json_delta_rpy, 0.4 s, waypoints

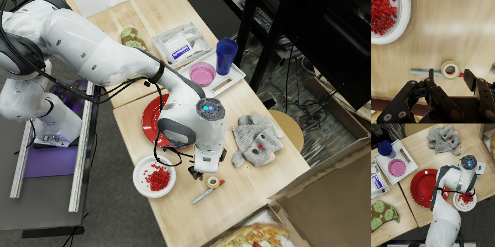R 589 -298 74, 2 -18 -98, 85 52 -8, 58. Camera 504 -529 915, 3 45 -89, 100 -7 -1

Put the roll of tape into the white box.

{"arm": {"position": {"x": 20.5, "y": -13.7, "z": -3.6}, "rotation": {"roll": 1.9, "pitch": -4.2, "yaw": -0.9}}}
